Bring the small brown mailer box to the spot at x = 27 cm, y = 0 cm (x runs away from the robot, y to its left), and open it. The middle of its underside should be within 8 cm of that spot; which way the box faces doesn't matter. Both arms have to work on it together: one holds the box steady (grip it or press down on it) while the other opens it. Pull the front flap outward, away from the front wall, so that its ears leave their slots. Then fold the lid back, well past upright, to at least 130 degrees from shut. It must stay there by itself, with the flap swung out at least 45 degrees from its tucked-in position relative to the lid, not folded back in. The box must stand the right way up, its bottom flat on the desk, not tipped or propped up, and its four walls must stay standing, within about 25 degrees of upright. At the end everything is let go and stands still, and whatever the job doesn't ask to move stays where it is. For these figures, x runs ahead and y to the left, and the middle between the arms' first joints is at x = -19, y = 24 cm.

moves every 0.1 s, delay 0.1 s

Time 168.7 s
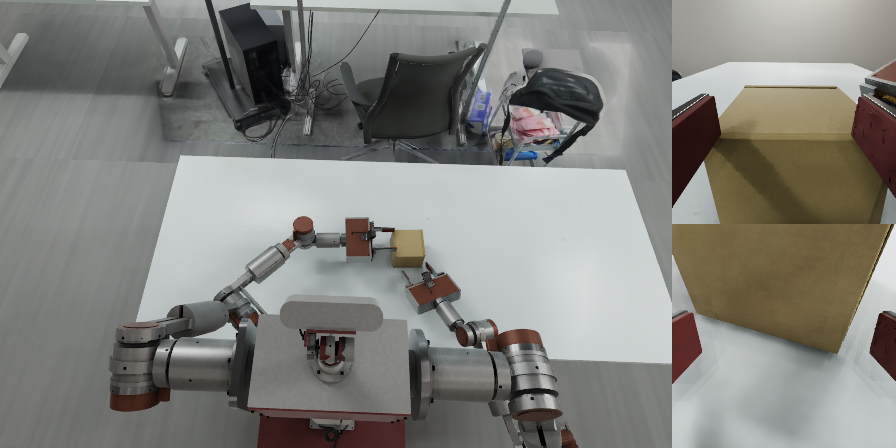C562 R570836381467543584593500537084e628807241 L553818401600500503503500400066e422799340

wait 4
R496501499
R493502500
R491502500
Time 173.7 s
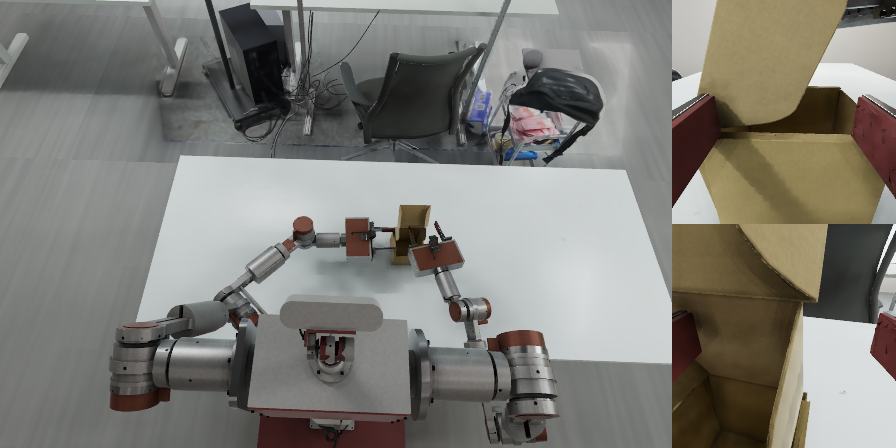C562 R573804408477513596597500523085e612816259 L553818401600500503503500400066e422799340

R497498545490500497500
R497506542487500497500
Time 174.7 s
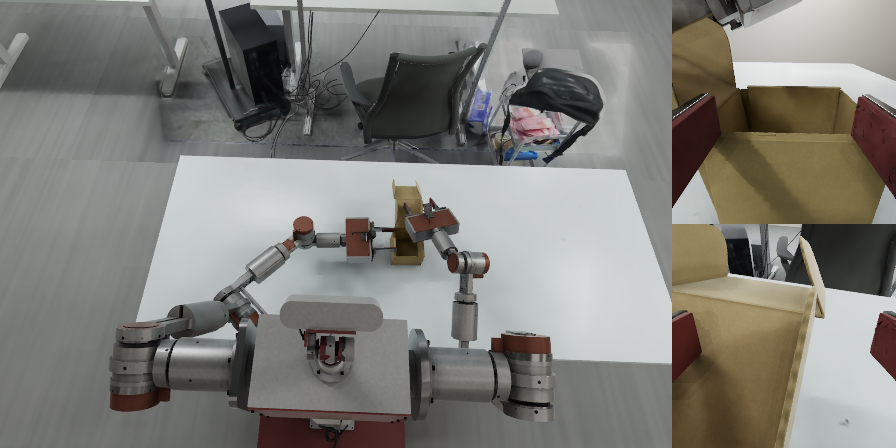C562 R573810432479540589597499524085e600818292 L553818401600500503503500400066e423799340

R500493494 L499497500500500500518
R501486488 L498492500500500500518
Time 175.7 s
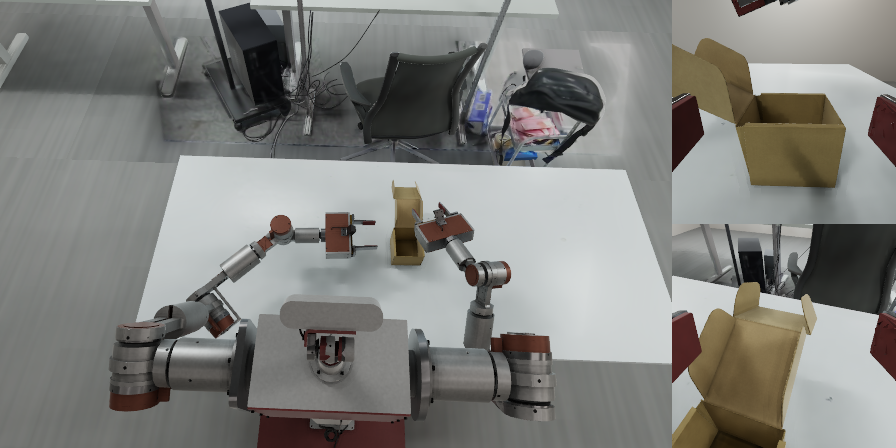C562 R575792416473537589596499529085e606818288 L535810401600502503503501400083e402802341

hold
hold
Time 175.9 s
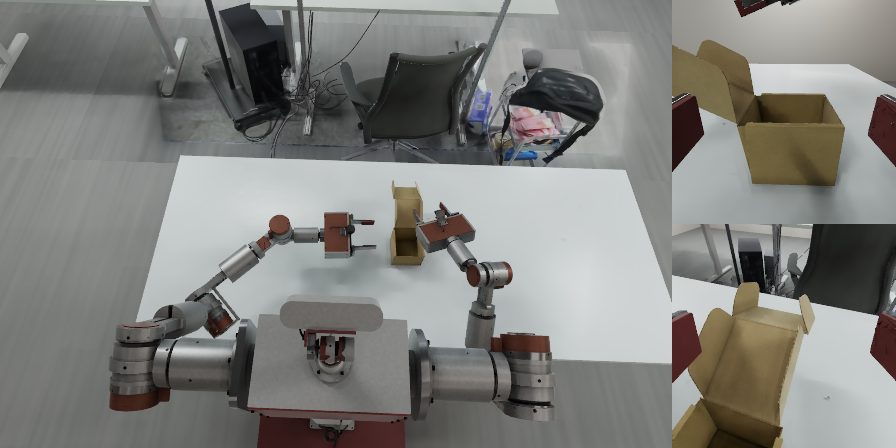C562 R576792416473537589596499529085e607818288 L535810401600502503503501400083e401802341

hold
hold
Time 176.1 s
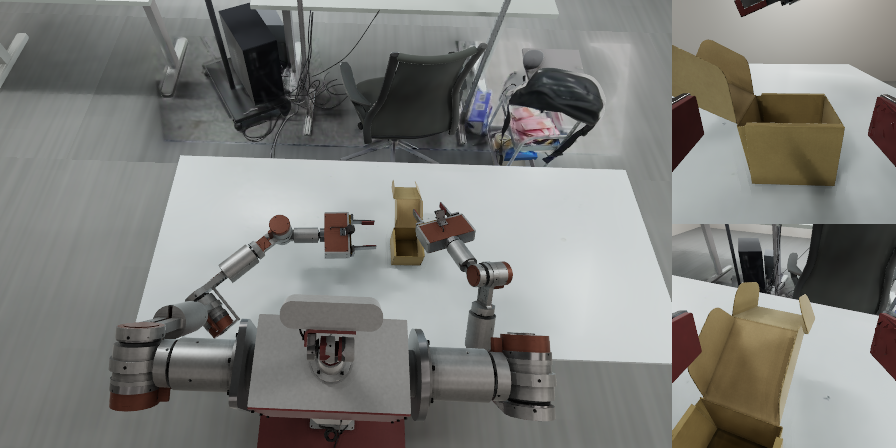C562 R576792416473537589596499529085e607818288 L535810401600502503503501400083e401802341

hold
hold
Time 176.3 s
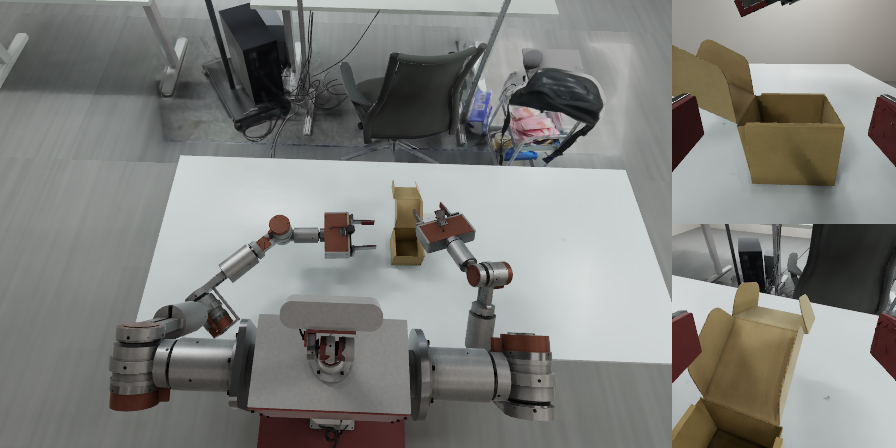C562 R576792416473537589596499529085e607818288 L535810401600502503503501400083e401802341

hold
hold
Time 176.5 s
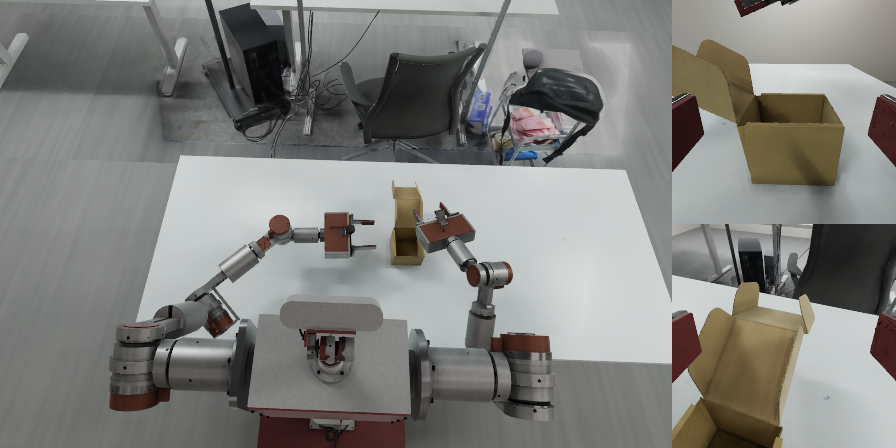C562 R576792416473537589596499529085e607818288 L535810401600502503503501400083e401802341

hold
hold
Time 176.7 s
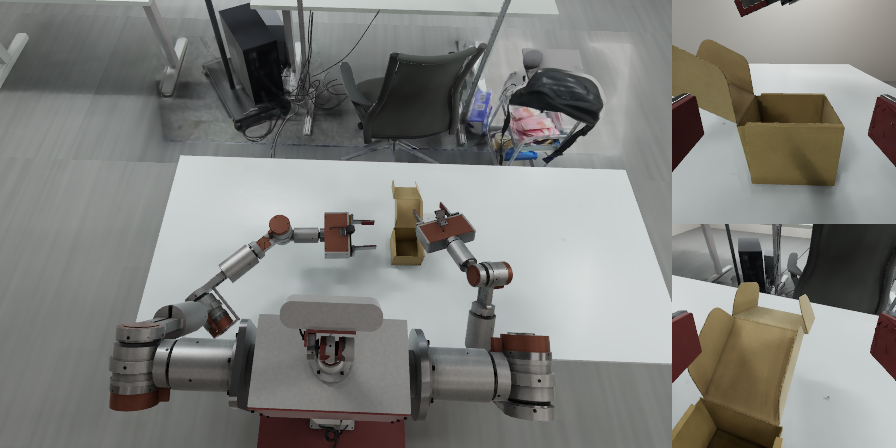C562 R576792416473537589596499529085e607818288 L535810401600502503503501400083e401802341

hold
hold
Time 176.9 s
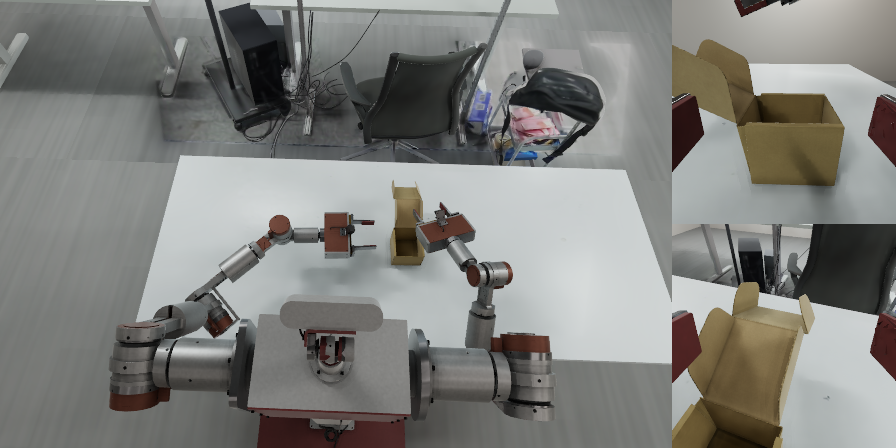C562 R576792416473537589596499529085e607818288 L535810401600502503503501400083e401802341

done
